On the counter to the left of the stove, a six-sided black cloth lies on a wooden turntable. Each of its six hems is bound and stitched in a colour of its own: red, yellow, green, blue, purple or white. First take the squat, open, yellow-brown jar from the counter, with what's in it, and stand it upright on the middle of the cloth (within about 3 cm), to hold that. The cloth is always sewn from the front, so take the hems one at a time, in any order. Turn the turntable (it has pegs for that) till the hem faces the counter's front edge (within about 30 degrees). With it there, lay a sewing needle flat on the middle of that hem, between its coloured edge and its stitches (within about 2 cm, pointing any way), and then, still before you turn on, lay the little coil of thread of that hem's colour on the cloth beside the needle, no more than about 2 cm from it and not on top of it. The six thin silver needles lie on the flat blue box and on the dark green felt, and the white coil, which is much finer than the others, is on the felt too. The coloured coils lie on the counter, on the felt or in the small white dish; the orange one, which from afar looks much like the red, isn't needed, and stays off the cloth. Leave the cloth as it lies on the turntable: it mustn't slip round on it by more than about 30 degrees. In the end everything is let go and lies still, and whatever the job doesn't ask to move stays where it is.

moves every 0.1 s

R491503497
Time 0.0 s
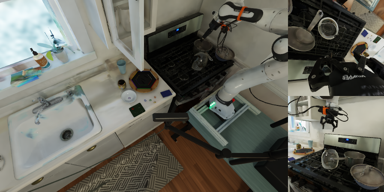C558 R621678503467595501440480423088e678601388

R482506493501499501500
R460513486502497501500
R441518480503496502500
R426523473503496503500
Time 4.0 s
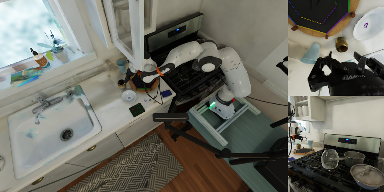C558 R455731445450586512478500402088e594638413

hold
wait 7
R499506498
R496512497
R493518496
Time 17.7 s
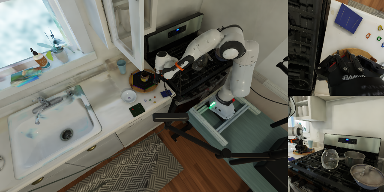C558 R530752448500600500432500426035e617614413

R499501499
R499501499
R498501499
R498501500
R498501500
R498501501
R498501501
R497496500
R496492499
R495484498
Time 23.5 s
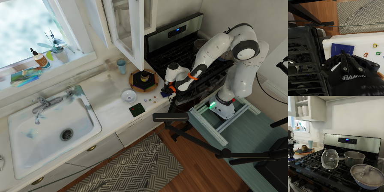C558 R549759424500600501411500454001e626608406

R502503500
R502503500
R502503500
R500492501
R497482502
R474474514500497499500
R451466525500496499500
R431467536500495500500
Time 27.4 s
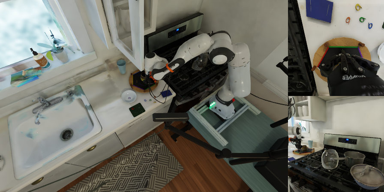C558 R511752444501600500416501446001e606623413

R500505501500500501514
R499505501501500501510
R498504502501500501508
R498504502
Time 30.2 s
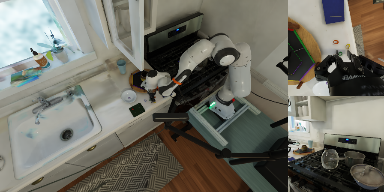C558 R514760406503600499522498403041e606622408

R489507503502498503500
R489506503502498503500
R489506503502498503500
R489506503502498503500
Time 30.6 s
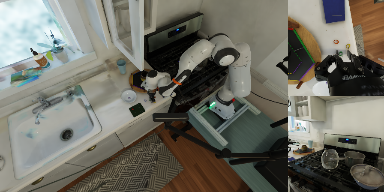C558 R514760406502600499523499403041e606622408

R491505502501499503500
R493504502
R495502501
R497500501
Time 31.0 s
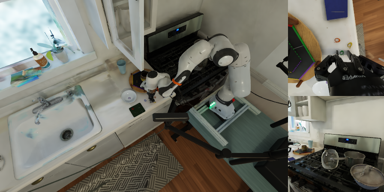C558 R512761407500600500524500403041e605623408

R500500500
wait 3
R501500500500500500460
R501500500500500500460
R502500499500500499462
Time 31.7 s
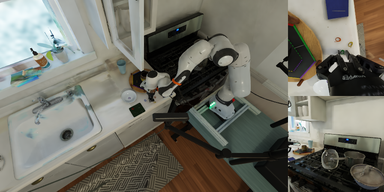C558 R511761407499600500524500403024e605623408

R503501498500500499472
R503501497500500499481
R503501497500500499486
R503501497500500499486
R503501498500500499486
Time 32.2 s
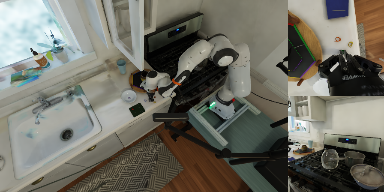C558 R511761407499600500525500403014e605623408

R503501498
R504501499
R504501500
R504501500
R503491501499504499490
R503482503499508499490
R501472517499523499490
R497463531499536500490
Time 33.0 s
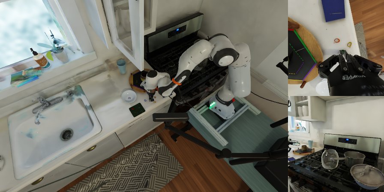C558 R512760409501600500513500401014e606622408

R493462544500546500490
R491465549500550501490
R490474549500553501490
R489482547499554501490
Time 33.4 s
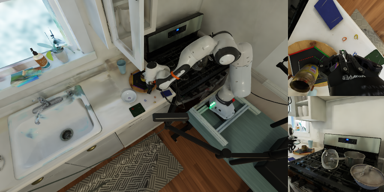C558 R511753423501600501465501406014e608620409

R489487544499550501490
R487490542499547501490
R486492536499538501490
R486494531499531500490
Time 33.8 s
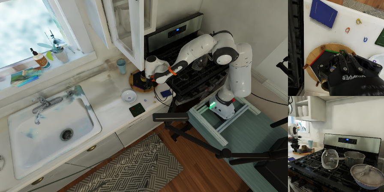C558 R511751436501600501428501431014e608621410

R486495524499523500490
R486495520499518501490
R487497513498512501490
R489499508498508501490
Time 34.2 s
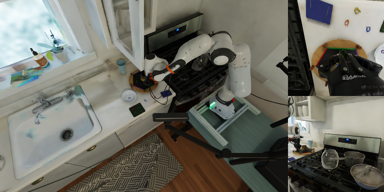C558 R510752442501600501417501444014e606623411

R491499504498505501490
R491497503499503501490
R491495503499503501490
R491494503
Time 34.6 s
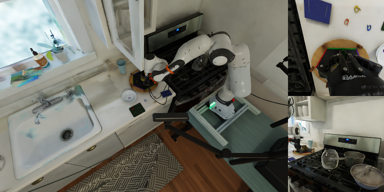C558 R510753442501600501416502445014e605624412

R491493503
R492493503
R493494502
R496497501
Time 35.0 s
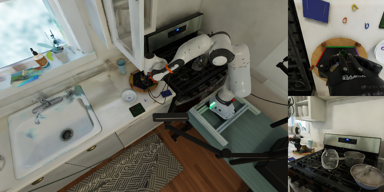C558 R508751443500600500415501447014e605624412

R498499500
hold
hold
hold
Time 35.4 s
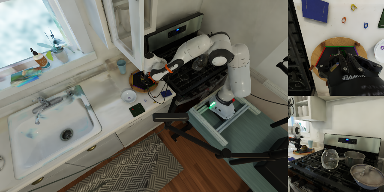C558 R507751443500600500415500447014e605624412

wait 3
R500501500
R499503500
R499505500
R499506500
R499506500500499500514
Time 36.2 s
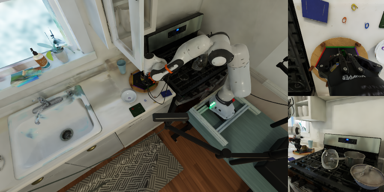C558 R508752443501600500415501447014e604625412

R498505500500499500510
R498503500500499501510
R498502500
R497489500500502501500
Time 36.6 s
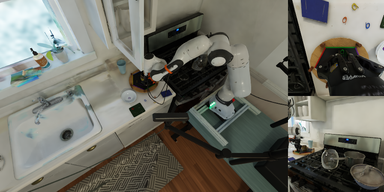C558 R508753443501600500415501447024e604625412

R497476499500504501500
R490460484500515501510
R486447468500525500510
R483470456500530500508
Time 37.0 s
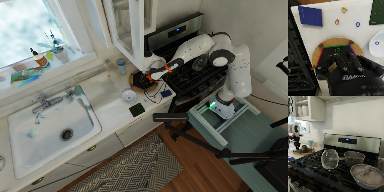C558 R503744439500600500408500460034e605624409

R482499452500531500500
R490524466500525500500
R496538483500519499500
R497535499501512500500
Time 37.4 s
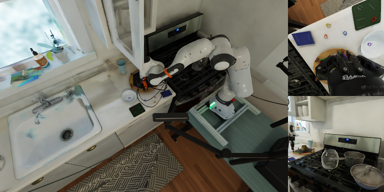C558 R501748426502600499402501482034e603625404

R497527507501507501500
R501514508501500502500
R505505507501496502500
R514500506500490502500
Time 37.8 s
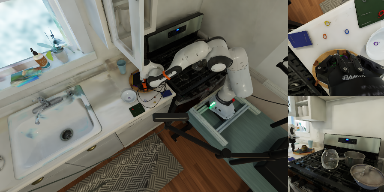C558 R501753428502600500401502483034e601627404

R523499507500486502500
R536499512500481502500
R547497515500477502500
R555495521500474502500
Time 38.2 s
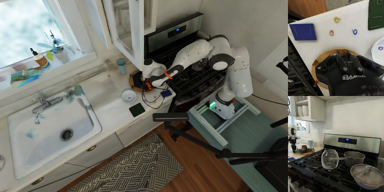C558 R508755431502600499406502467034e604624406

R559493526500472502500
R557492532500470502500
R554492536501470502500
R545493534501473502500
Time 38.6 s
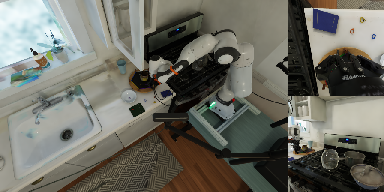C558 R521754440503600498418501443034e610619410

R537494530501476503500
R527494522501481503500
R520494515501485502500
R514494507502489502500
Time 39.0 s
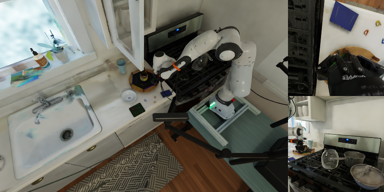C558 R528754448502600498428500430034e614617413

R510495502502492502500
R508495499502495502500
R508495499502496502500
R507495500502497502500
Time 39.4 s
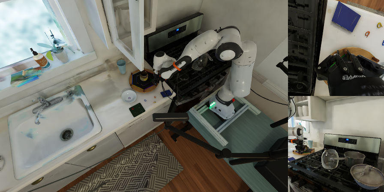C558 R528754448502600498430500428034e614616413

R506495501502497502500
R506495501501498501500
R506496501
R504497501
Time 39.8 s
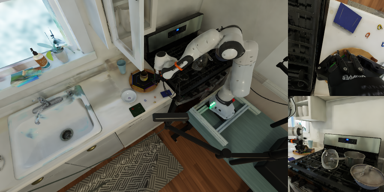C558 R530753448501600500432500427034e616615414

R502499500
hold
R499502500
R498502500
R498502500
R498502500
R498502500
R498502500
R498502500
R498502500
R497497499
R496493498
R495485497
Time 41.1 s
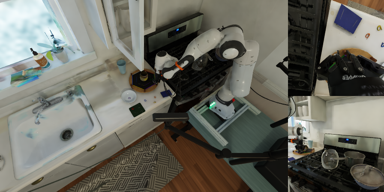C558 R530752448500600500432500427034e617614413

R495477497
R488477483500495500500
R481479469500490499500
R469485449500479499495
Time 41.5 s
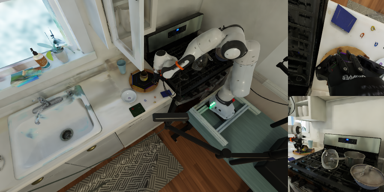C558 R527748446499600500435499424034e618614413

R460490435500470498495
R453495428500462498493
R449499428500457498500
R447502431501454498500
